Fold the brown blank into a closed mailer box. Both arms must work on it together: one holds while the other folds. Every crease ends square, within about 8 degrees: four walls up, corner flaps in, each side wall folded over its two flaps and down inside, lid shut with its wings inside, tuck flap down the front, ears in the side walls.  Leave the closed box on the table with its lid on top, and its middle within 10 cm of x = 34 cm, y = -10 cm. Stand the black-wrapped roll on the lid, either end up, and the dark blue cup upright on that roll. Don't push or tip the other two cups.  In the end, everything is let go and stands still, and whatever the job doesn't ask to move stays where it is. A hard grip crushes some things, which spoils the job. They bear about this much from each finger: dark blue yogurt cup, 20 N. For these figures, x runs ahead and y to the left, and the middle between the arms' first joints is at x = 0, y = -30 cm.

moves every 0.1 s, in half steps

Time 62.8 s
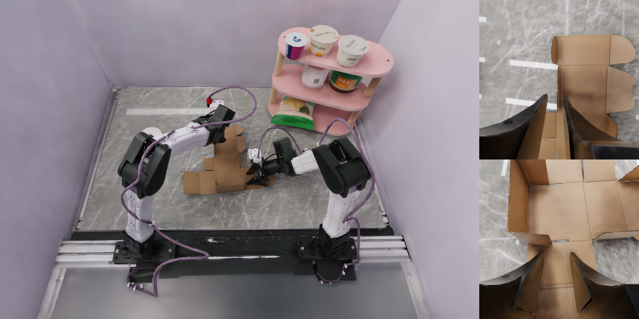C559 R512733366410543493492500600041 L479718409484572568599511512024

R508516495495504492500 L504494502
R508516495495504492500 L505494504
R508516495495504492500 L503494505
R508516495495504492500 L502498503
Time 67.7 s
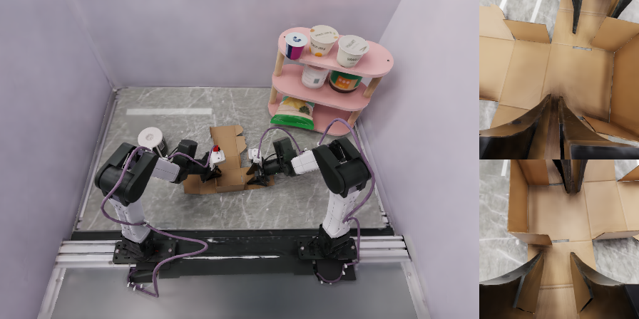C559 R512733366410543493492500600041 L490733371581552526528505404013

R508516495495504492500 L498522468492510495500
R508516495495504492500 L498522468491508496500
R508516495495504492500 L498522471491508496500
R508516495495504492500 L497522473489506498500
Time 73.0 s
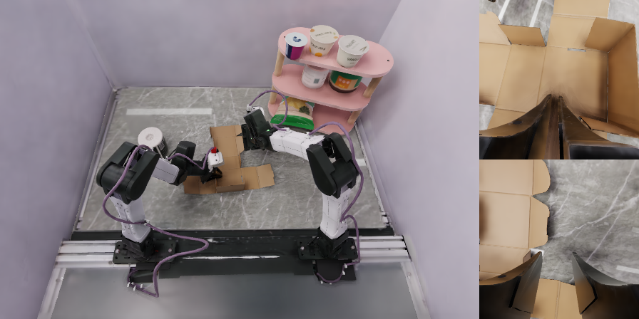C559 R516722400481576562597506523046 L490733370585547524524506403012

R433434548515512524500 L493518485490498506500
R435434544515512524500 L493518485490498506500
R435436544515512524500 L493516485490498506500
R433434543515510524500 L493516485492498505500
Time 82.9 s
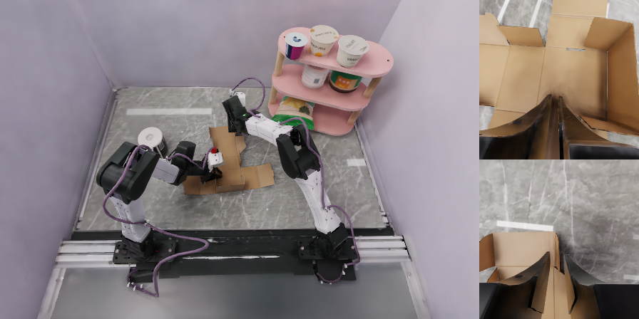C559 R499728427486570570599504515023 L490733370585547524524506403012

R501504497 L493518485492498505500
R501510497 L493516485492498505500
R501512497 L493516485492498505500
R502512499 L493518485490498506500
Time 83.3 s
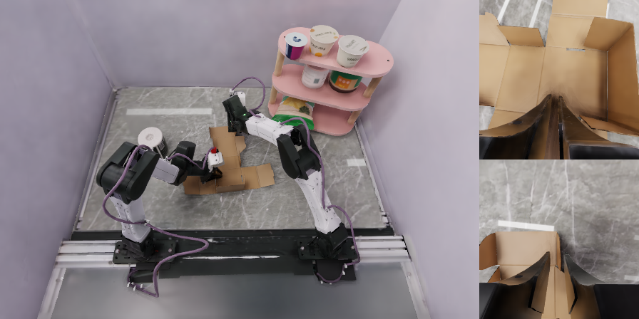C559 R499728427485570570599505516023 L490733370585547524524506403012

R502486499 L493518485490498506500
R502460499 L493518485490498506500
R503454501 L491516487492498505500
R501448502 L493516485492498505500
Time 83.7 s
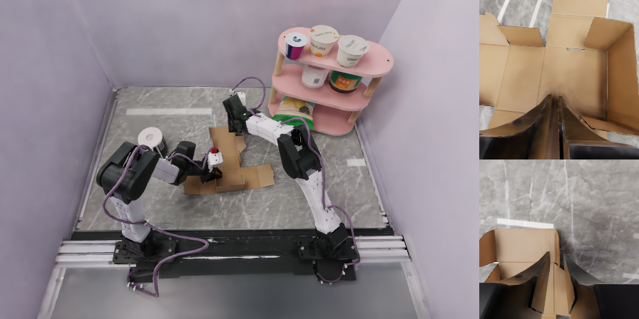C559 R499727426486571569599505516023 L490733370585547524524506403012

R508450483502502506512 L493518485490498506500
R515460464499502510512 L493516485492498505500
R519474459498502511508 L493516485492498505500
R515480464499502513513 L493516485492498505500
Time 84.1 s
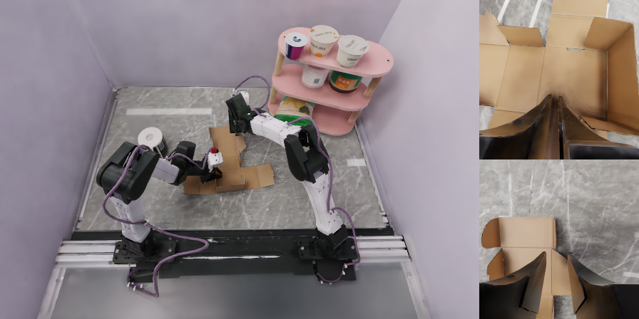C559 R502721420483571568598507517036 L490733370585547524524506403012

R508488476500504514512 L493518485490498506500
R509498473499504513509 L493518485490498506500
R507498477499504513500 L493516485492498505500
R504494483500504512500 L493516485492498505500
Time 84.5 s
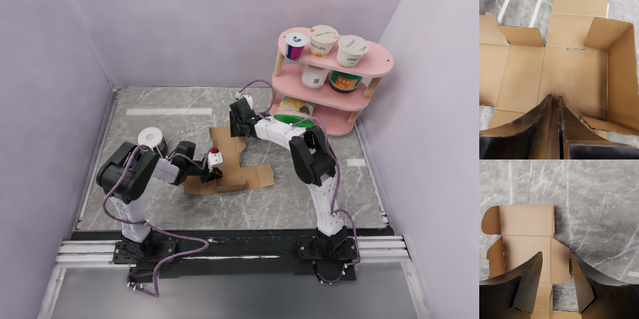C559 R504721415481572567598510517046 L490733370585547524524506403012

R501490490503504512500 L493518485490498506500
R502490492502504511500 L493518485490498506500
R504492491502504511500 L493516485492498505500
R504492491499504510500 L493516485492498505500
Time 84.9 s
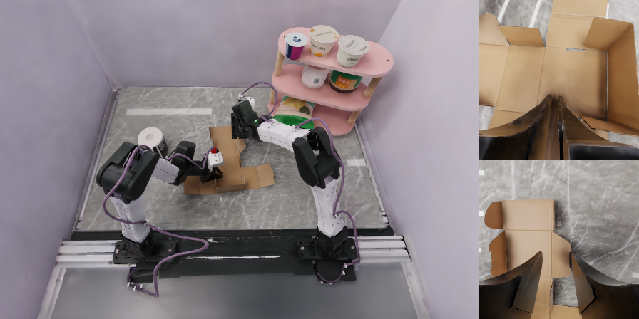C559 R504721413479571567598513517046 L490733370585547524524506403012

R504494495501504509500 L493518485490498506500
R501494502500504507500 L493518485490498506500
R500496504500504504500 L493518485490498506500
R502498506500506504500 L491518487490498506500
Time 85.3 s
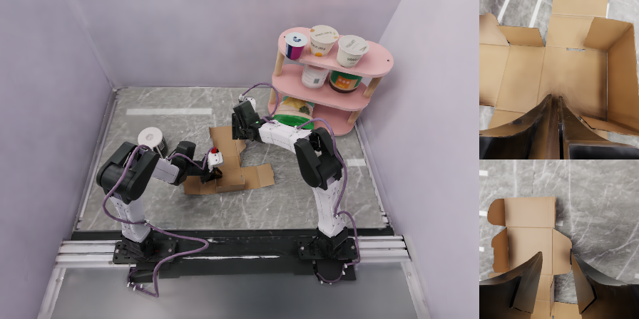C559 R504720411477570567597515518046 L490733370585547524524506403012

R502498506500506504500 L491516487490498506500
R502498506500506504500 L493518485490498506500
R503498505 L493518485492498505500
R503500505 L493516485492498505500
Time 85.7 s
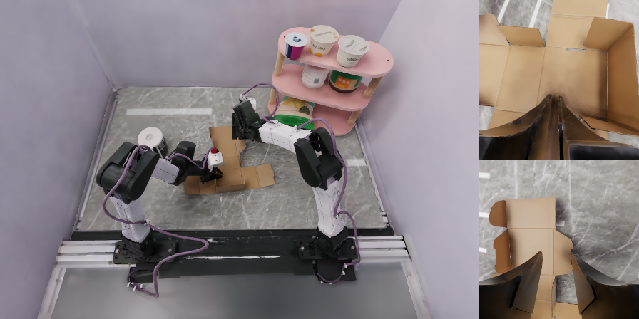C559 R504720411477570567597517516046 L490733370585547524524506403012

R505500504 L493518485490498506500
L491518487490498506500
L493516485492498505500
L493518485490498506500
L493518485490498506500
L493518485490498506500
R488504526501498490491 L493516485492498505500
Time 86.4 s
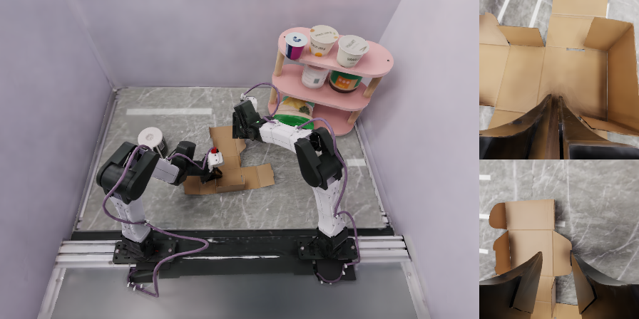C559 R504720412477570568597517515045 L490733370585547524524506403012

R475508554501498480491 L493518485490498506500
R469510570503498475493 L493518485490498506500
R471528570501498468492 L493518485492498505500
R487552546492498462493 L491518487492498505500
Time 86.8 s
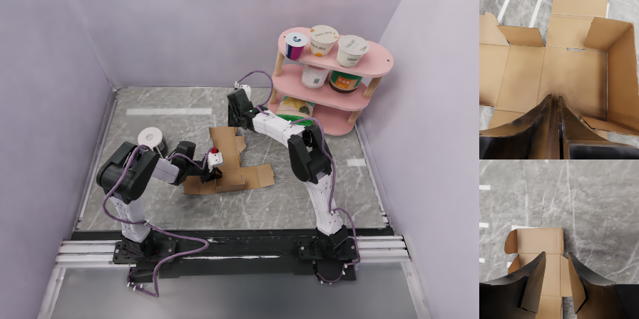C559 R499715425480566573598513515033 L490733370585547524524506403012

R493556523490498466495 L493516485490498506500
R498556504490496473500 L493518485490498506500
R502558485489496479500 L493518485490498506500
R501562483492496484500 L491516487492498505500
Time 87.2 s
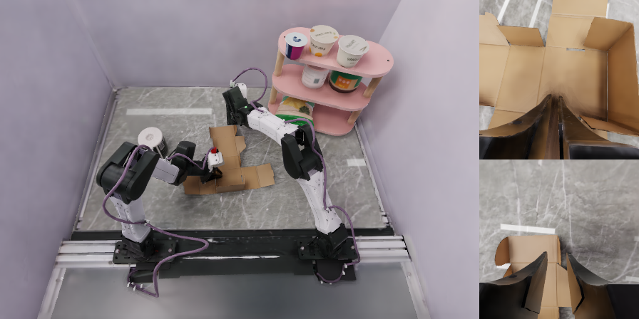C559 R499718428486568572599506514031 L490733370585547524524506403012

R499568487491496487500 L493516485492498505500
R496574486492496488500 L493518485490498506500
R496578486492496488500 L493518485490498506500
R496574486492496488500 L491518487490498506500
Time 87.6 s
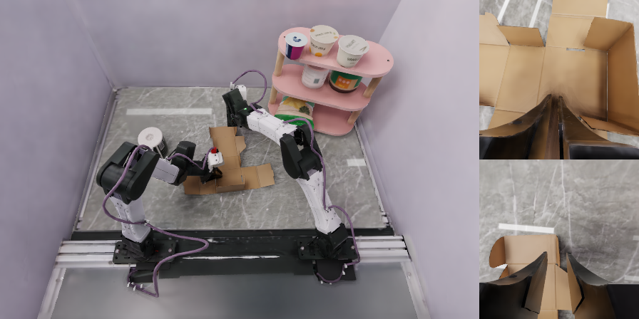C559 R499721428487569571599505514031 L490733370585547524524506403012

R494568487492496488500 L493516485492498505500
R492564488495496489495 L493516485492498505500
R492564488495496489495 L493518485490498506500
R494560487495496489500 L491518487490498506500
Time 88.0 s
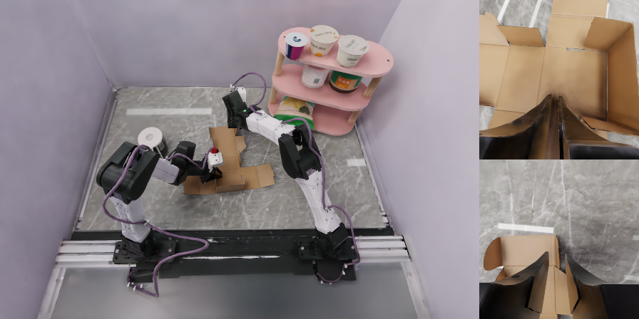C559 R499723428487569571599505514027 L490733370585547524524506403012

R494558487494496490500 L491518487490498506500
R496554486494496490491 L493516485492498505500
R493552485494496490491 L493518485490498506500
R493552485494496490476 L493516485490498506500
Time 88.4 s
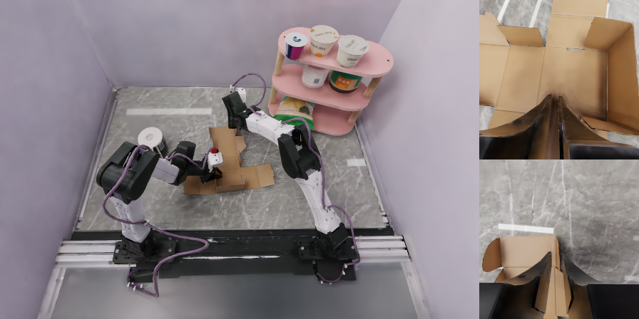C559 R499724428487569571599505514015 L490733370585547524524506403012

R492552484494496490482 L491518487490498506500
R493548485494496490490 L491518487490498506500
R496544483492496491500 L493518485490498506500
R501544483490496492500 L493516485492498505500
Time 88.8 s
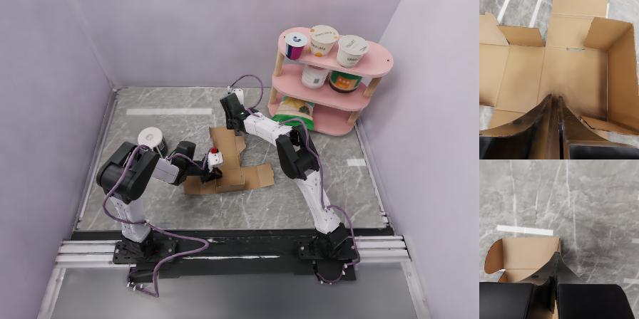C559 R497725429487567573599504515000 L490733370585547524524506403012

R506544484489498490500 L491516487492498505500
R509542485487498491500 L491518487490498506500
R514542484487498491500 L493518485490498506500
R516540485487500491500 L493516485492498505500
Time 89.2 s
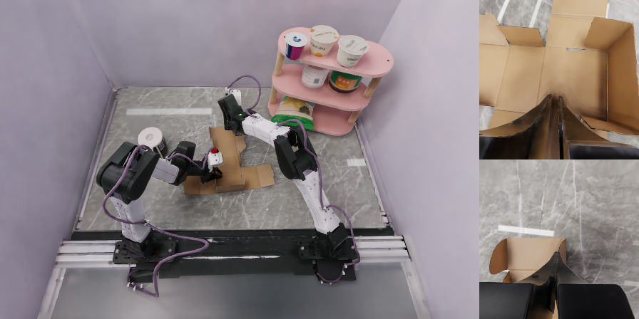C559 R494726428485566573599504517000 L490733370585547524524506403012

R519534485487500491500 L491516487492498505500
R525530484489502490500 L493518485490498506500
R514502496 L492518488492498505500
R504478507 L492518488492498505500
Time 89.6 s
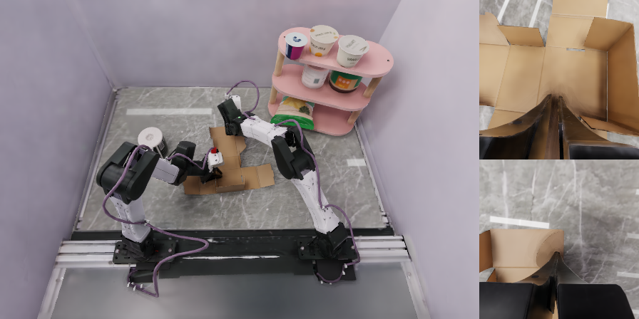C559 R497733426489572569599500517000 L490733370585547523524505403012

R504478507 L492516488492498505500
R504478507 L492516488492498505500
R504478507 L492516488492498505500
R504478507 L492516488492498505500
R504478507 L492516488492498505500
R504478507 L491518487490498506500
R504478507 L492518488492498505500
R504478507 L491518487492498505500
R504464507 L491518487492498505500
R504448507 L492516488492498505500
R504434507 L492516488492498505500
R503420508 L492516488492498505500
R496418509506500506500 L492516488492498505500
R486416516511500510500 L492516488492498505500
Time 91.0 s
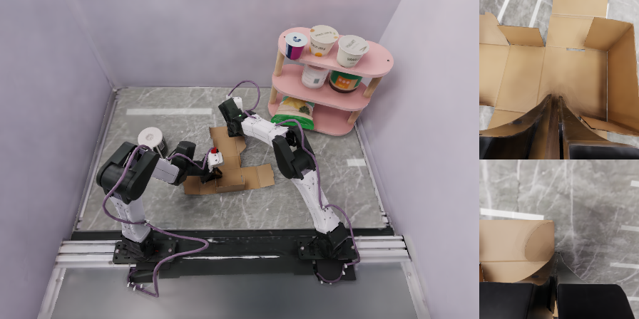C559 R501734423494577563599495516000 L490733370585547523524505403012

R467412523513500506516 L492516488492498505500
R454410525514500500516 L492518488492498505500
R442408528515500493532 L492516488492498505500
R441416519513502487519 L492516488492498505500
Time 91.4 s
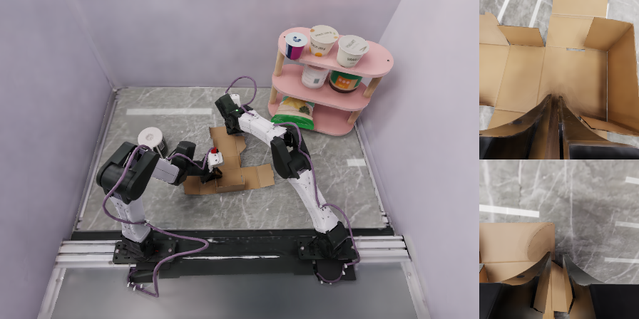C559 R499731424498579561598489516026 L490733370585547523524505403012

R449426509512500490513 L492516488492498505500
R461436501513502491511 L492518488492498505500
R468448499513502494510 L492518488492498505500
R465450505513502499507 L492516488492498505500
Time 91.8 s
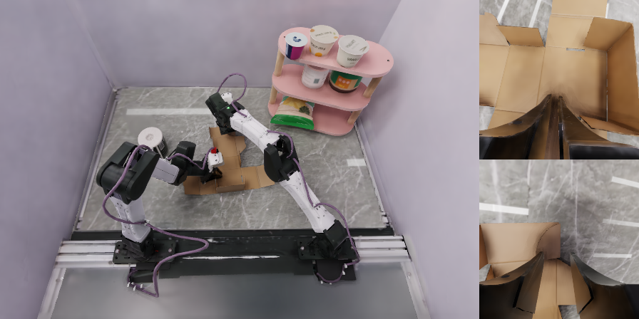C559 R496730424507580560596479516042 L490733370585547523524505403012

R461458506514500500505 L492516488492498505500
R459464507515500505500 L492516488492498505500
R458470508515498505500 L492516488492498505500
R455474507513498509500 L492518488492498505500
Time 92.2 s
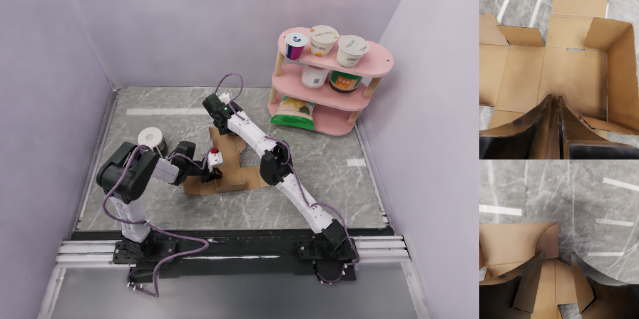C559 R496729424512578561595473515045 L490733370585547523524505403012

R455474507514498510500 L492518488492498505500
R455474507510498512500 L492518488492498505500
R455474507510498512500 L492516488492498505500
R455474507510498515500 L492516488492498505500
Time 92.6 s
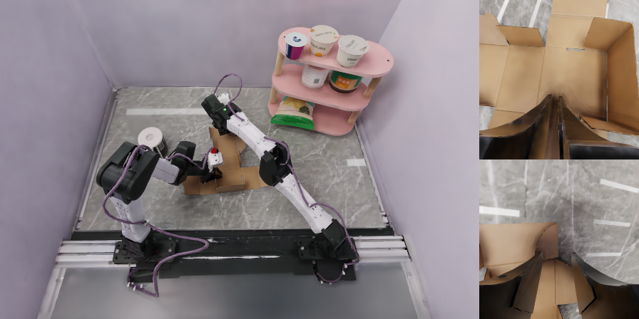C559 R496729424513577562595472515045 L490733370585547523524505403012

R455474507510498515500 L492518488492498505500
R455476507509498513500 L492516488492498505500
R456476509509498513500 L492516488492498505500
R460478509509498513500 L492518488492498505500
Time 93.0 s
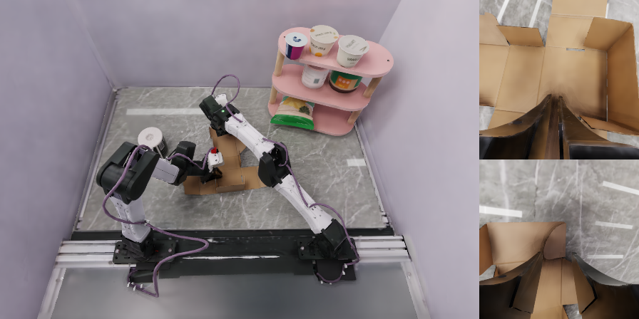C559 R492731422509577563595474518046 L490733370585547523524505403012

R477472512506502510500 L492518488492498505500
R502462522509506506500 L492516488492498505500
R516462525507508503500 L492516488492498505500
R521466522504508500500 L492516488492498505500
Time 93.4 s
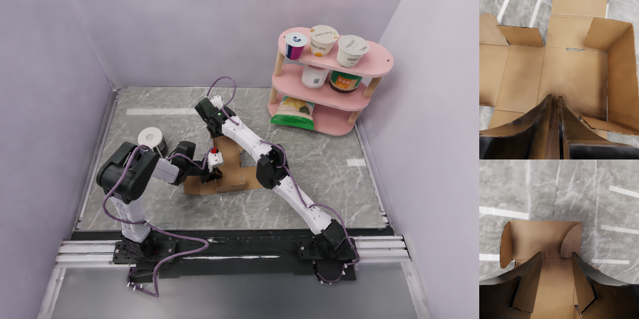C559 R488730422505576565596478519046 L490733370585547523524505403012

R521472518503506498500 L492516488492498505500
R515474512 L492518488492498505500
R507474507 L492516488492498505500
R501474502 L492516488492498505500
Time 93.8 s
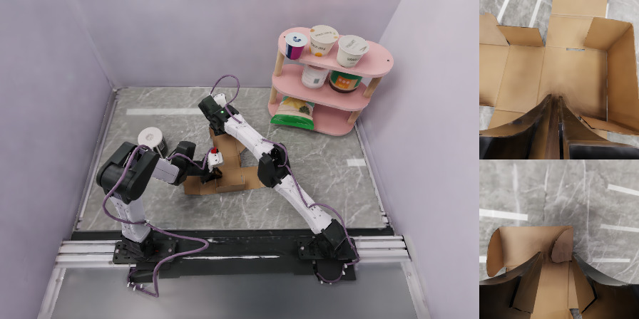C559 R491730424507576565596478516046 L490733370585547523524505403012

R497476499 L492516488492498505500
R497478499 L492518488492498505500
R497486499 L492518488492498505500
L492518488492498505500
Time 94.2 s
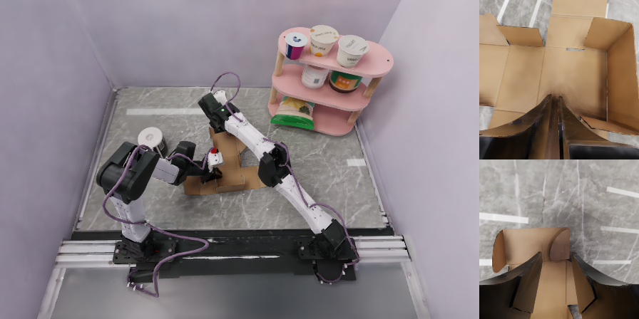C559 R491726425507574567596478515046 L490733370585547523524505403012

R501506497 L492516488492498505500
R500510496 L492516488492498505500
R499510498 L492518488492498505500
R498508497 L492518488492498505500
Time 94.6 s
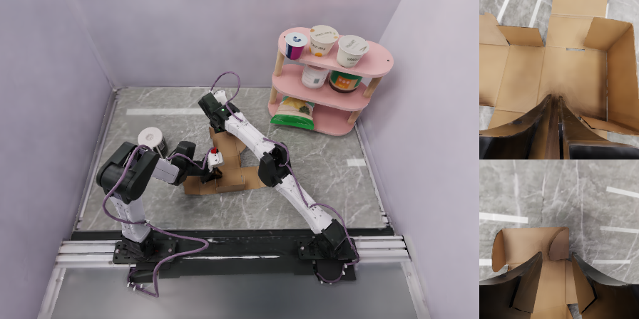C559 R491726425507574566596478515046 L490733370585547523524505403012

R499508498 L492516488492498505500
R497508499 L492516488492498505500
R497508499 L492516488492498505500
R497508499 L492518488492498505500
R497506499 L492518488492498505500
R499516498499500498500 L492518488492498505500
R501526497 L492516488492498505500
R502534496 L492516488492498505500
R502540496 L492516488492498505500
R502542496 L492518488492498505500
R502528499 L492518488492498505500
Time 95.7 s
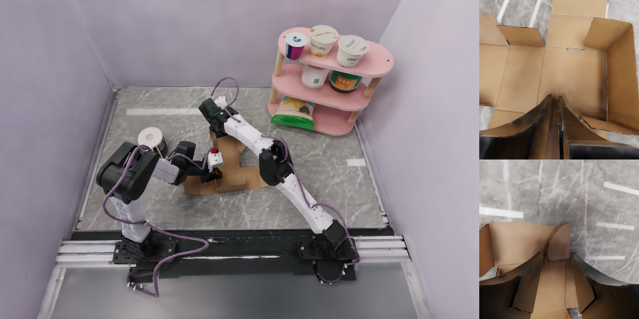C559 R492732423510576564595474516046 L490733370585547523524505403012

R496506512507500507500 L492516488492498505500
R498512511504500507500 L492516488492498505500
R503510508503500505500 L492516488492498505500
R508512509 L492518488492498505500
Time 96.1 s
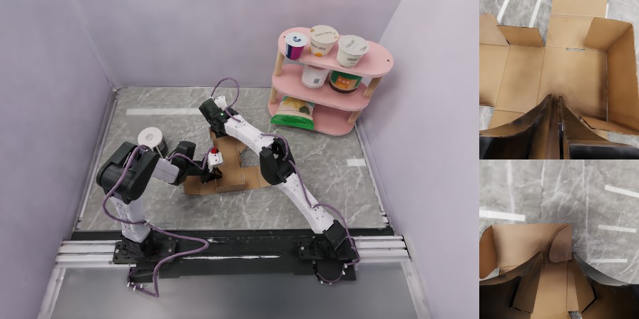C559 R492732423508575566596476516046 L490733370585547523524505403012

R509512506 L492516488492498505500
R506512506 L492516488492498505500
R505512504 L492516488492498505500
R505512504 L492518488492498505500
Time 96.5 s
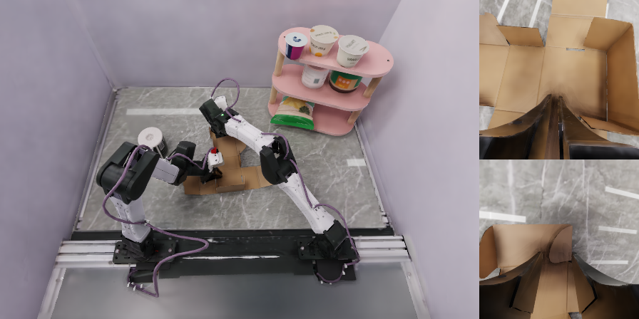C559 R492732423507574566596476516046 L490733370585547523524505403012

R505514504 L492516488492498505500
R505512504 L492518488492498505500
R505512504 L492518488492498505500
R504512502 L492518488492498505500
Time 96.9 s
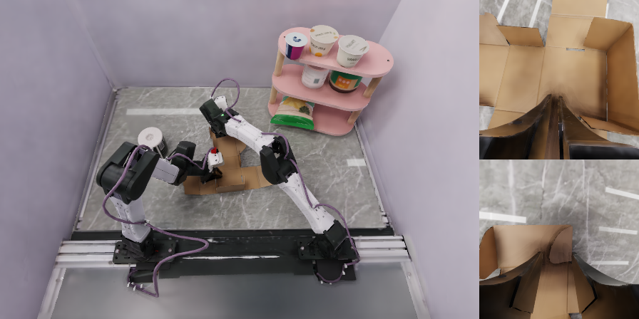C559 R492732424507574567596476516046 L490733370585547523524505403012

R506512501 L492518488492498505500
R506512501 L492518488492498505500
R504512500 L492516488492498505500
R504512500 L492516488492498505500
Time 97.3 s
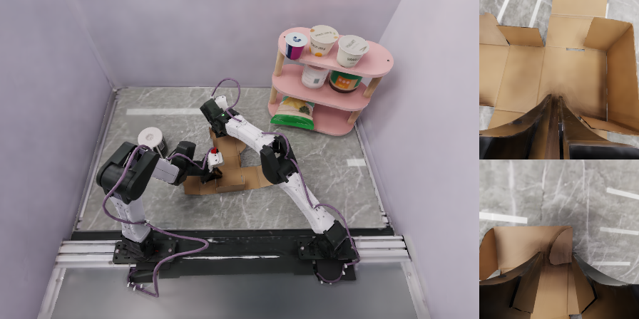C559 R492732424506574567596477516046 L490733370585547523524505403012

R506510498 L492516488492498505500
R506510498 L492518488492498505500
R504510500 L492516488492498505500
R503510498 L492516488492498505500
R503510498 L492518488492498505500
R503508498 L492518488492498505500
R503508498 L492516488492498505500
R503508498 L492516488492498505500
R503508498 L492518488492498505500
R503508498 L492518488492498505500
R503508498 L492518488492498505500
R503508498 L492516488492498505500
R509510499 L492516488492498505500
R515512498 L492516488492498505500
R521510499 L492518488492498505500
R525510498 L492516488492498505500
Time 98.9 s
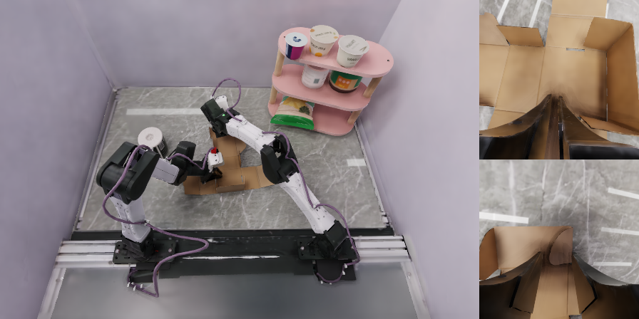C559 R492732424505574567596479516046 L490733370585547523524505403012

R529508501 L492518488492498505500
R533504500 L492516488492498505500
R536500501497500495500 L492518488492498505500
R540496500497500492500 L492518488492498505500
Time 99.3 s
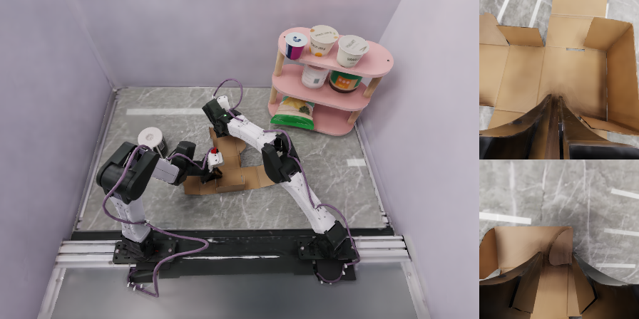C559 R492732424503574567597481517046 L490733370585547523524505403012

R544494503497502495500 L492516488492498505500
R546490501496502498500 L492516488492498505500
R545488500495500503500 L492516488492498505500
R540486496494498506500 L492516488492498505500
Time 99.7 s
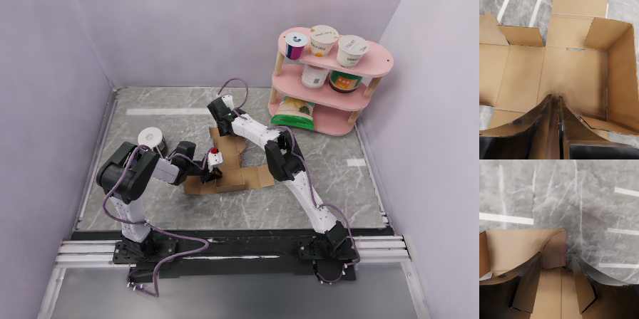C559 R495732425501574567598485516046 L490733370585547523523505403012

R537484495495498510500 L492518488492498505500
R538484497494500513500 L492516488493498507500
R539482499496500517500 L492516491493498507500
R538482500497500518500 L492516491493496507500
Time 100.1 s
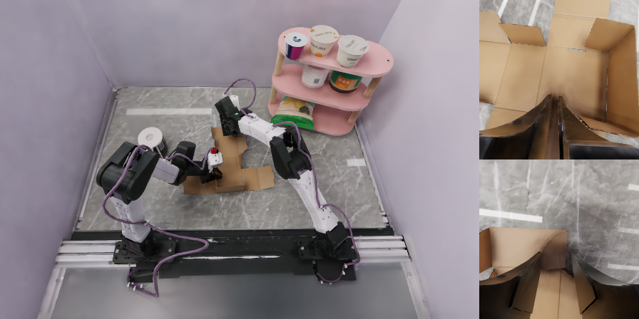C559 R498733425493576564598495518047 L491733369585547522523505403012

R533480500499502513500 L492516491493496507500
R527478502 L490516492493496507500
R520478501 L491516494493496507500
R520476501 L491516494493496507500
